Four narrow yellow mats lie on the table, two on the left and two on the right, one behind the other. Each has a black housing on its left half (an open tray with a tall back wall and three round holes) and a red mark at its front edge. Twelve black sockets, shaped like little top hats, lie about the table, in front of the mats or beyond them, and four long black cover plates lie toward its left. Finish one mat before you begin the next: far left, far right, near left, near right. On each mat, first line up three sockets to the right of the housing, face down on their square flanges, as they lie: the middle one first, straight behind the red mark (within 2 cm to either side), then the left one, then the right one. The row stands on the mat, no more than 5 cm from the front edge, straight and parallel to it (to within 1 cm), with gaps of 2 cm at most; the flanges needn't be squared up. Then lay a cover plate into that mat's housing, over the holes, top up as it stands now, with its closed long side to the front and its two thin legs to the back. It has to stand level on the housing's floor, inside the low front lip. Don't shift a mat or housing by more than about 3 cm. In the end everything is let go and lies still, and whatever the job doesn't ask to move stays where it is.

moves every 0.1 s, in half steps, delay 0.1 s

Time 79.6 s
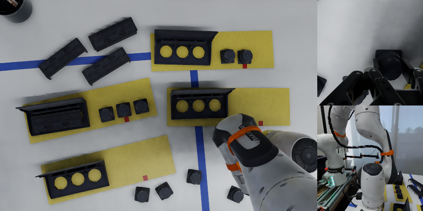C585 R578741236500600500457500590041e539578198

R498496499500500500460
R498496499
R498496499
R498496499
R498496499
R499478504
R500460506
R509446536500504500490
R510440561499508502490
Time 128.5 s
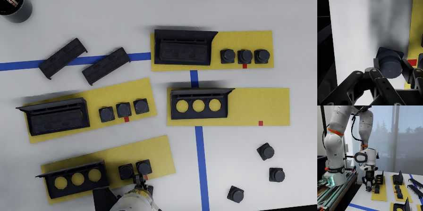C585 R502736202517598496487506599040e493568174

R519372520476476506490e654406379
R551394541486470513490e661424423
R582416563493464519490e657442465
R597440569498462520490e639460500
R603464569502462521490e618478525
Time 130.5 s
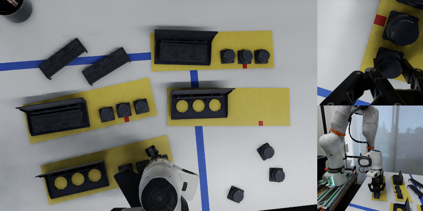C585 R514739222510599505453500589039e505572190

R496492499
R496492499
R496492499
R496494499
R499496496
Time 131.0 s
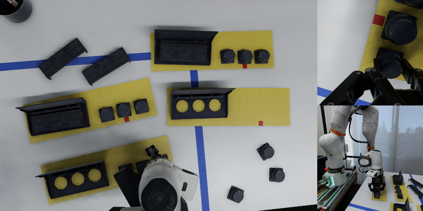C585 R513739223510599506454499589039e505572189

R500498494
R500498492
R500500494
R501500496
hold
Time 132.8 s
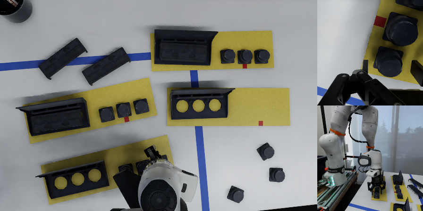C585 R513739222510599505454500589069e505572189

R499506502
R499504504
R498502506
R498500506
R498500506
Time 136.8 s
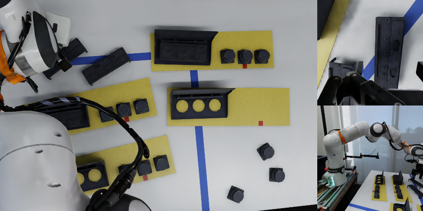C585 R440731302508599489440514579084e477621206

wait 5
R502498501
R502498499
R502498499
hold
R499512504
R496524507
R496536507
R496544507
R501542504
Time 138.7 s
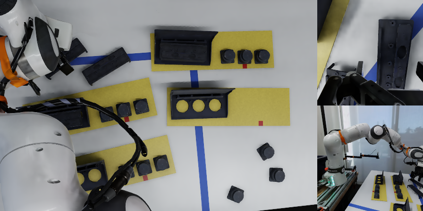C585 R440737301510599488440516579084e477625206

R497512512
R499512512
R498512514
R496512513
R497510512
R496508507
R496504505499500502460
R495500503499500502460
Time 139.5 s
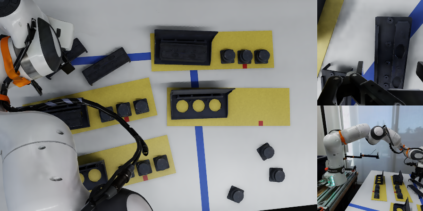C585 R440739302509599489441514579081e477626206

R498500501499498502460
R499498498500498500460
R501498496498498499460
R501500496498498499460
R503500497498498499460
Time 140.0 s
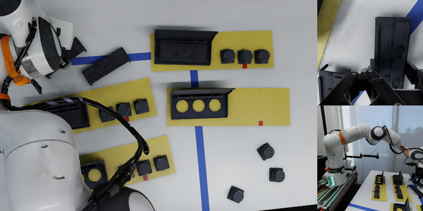C585 R440739303508599489441513579049e478627207

R503500497498498499460
R503500497498498499460
R503500497
R503500497
R503500497
hold
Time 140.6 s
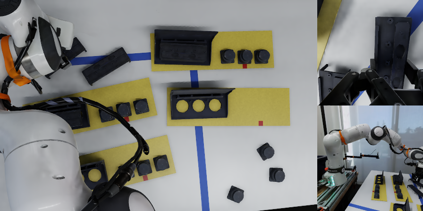C585 R440739302508599489440513579049e478627207

R502480499
R501460498
R502412494502490501490
R503366490501482502490
R508326473503456505490
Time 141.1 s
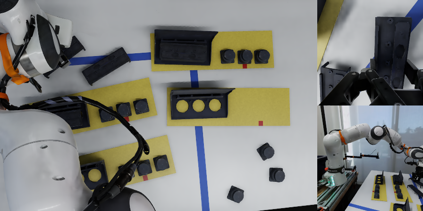C585 R439733304507599490437512576049e478621205

R515304452503436505490
R522316413505418505490
R528334377505408505490
R533388337507402506490
R536432305507400506490
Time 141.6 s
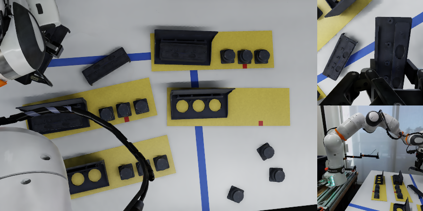C585 R438703300506600496410507543049e480598197

R543472275507398504490
R554500256506394502490
R563512246506392500490
R566514244506392500490
R558500257510392501490
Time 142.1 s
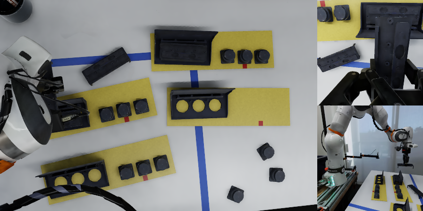C585 R442698265505600504404506472049e491570176

R549486267514392502490
R543480281514396502490
R540478293514400502490
R534480312512408501490
R530482328512416503490
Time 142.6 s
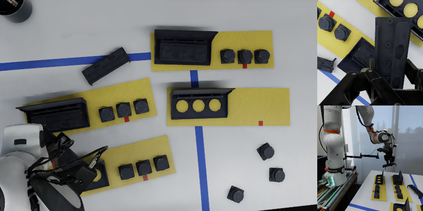C585 R448698230504599513441513421049e507558159

R524484347510426503490
R523486361510432503490
R518488376510440503490
R515488386508446502490e576490436
R511512403508448502490e543494458
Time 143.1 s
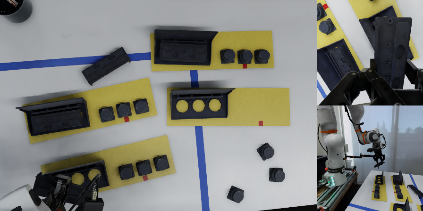C585 R451697209501598519478519404049e518554151

R510534420508448502490
R509578459508446500490
R506616487507444498490
R498638508502458499490
R488650513498470499490e347568644
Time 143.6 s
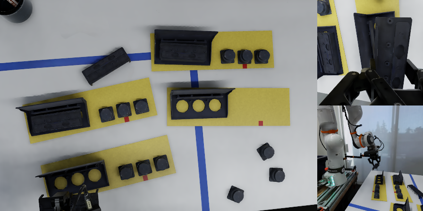C585 R453707204498596527512527405049e513556154

R479642515495484503490e352578635
R475632514493492504490e365584618
R476610506491498504490
R478588498490500506490
R480562488490502506490
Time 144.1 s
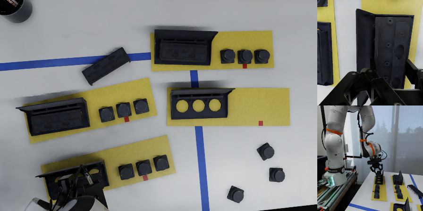C585 R452728211498596529520529406049e495566172

R485544481490502507490
R488530476490502507490
R492524471490502507490
R495518465488502505490
R494514463488502505490
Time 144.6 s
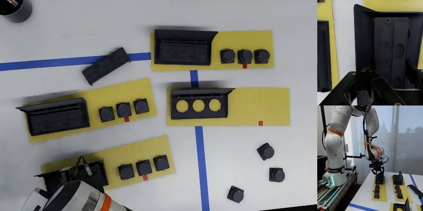C585 R451733214497596529520529406049e489571177

R494512461488500505490
R495512459488500505490
R495510459488500505490
R495510459488500505490
R495510459488500505490
R495510459488500505490
R495500459488500505490
R495490459488500505490
R495482459488500505490
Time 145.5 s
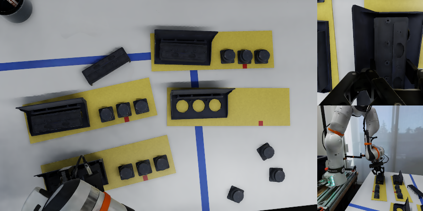C585 R450733214497596529519529406049e489571177

R497472460489500503490
R501468459491500504490
R502466455491498504490
R503468451493498504490
R502474449493498504490
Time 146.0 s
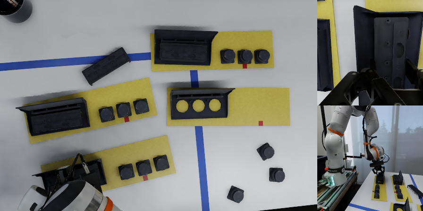C585 R449731214497596528519528406049e489570176

R503478451493498504490
R503482453493498504490
R504482457493500504490
R504484457493500504490
R506484458493500504490
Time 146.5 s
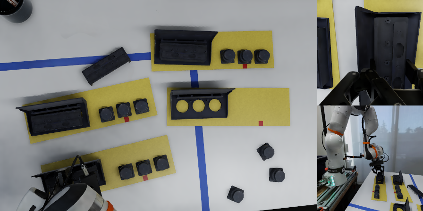C585 R449730214497596527519527406049e490569175

R506484458493498504490
R504484464495498505490
R505488476
R503492488
R503498497
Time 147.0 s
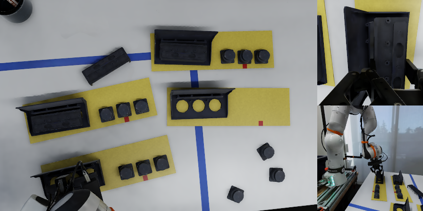C585 R449728208495597524519525405049e491568173

hold
R499504504
R497504503
R497504503
R497504503
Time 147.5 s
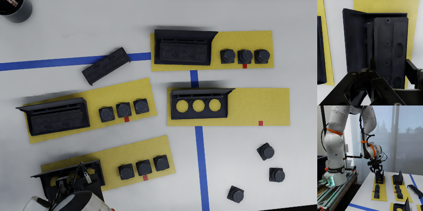C585 R450728208495597524520525405049e492567173

R497504503
R497504503
R496504505
R497504503
R498504501
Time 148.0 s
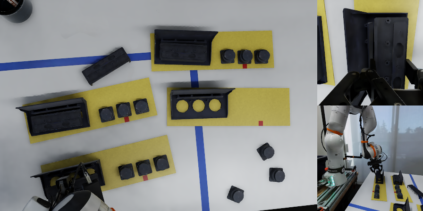C585 R450728208494597525519525405049e492567173

R500506500
R500504500
hold
hold
hold
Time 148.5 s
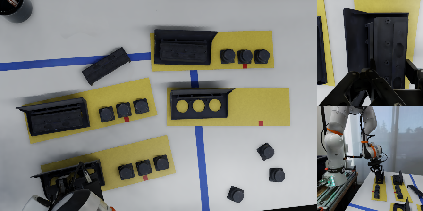C585 R450728209495597525519525405049e491568173

hold
R494502498502502492490
R490504497502502484490
R488506497505502476490
R494508492506500471490
R502512492505498476490
